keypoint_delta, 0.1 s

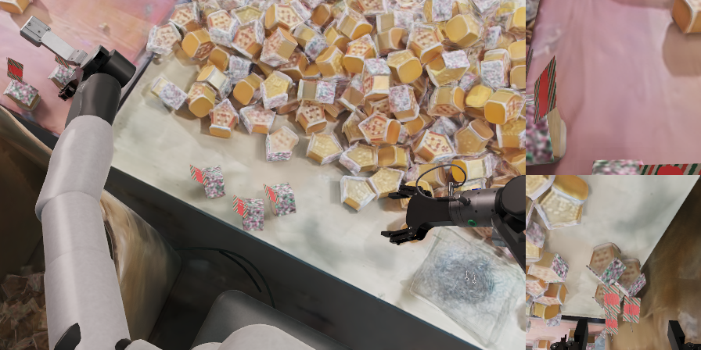R 233 891 224, -57 81 16, -26 0 -96, 65. L -448 1062 587, -57 76 30, 47 0 88, 56. Camera 1101, 0 95 32, 100 0 0

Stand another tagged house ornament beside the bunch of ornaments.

R500500500502500505499500496 L507490495504499506497499500
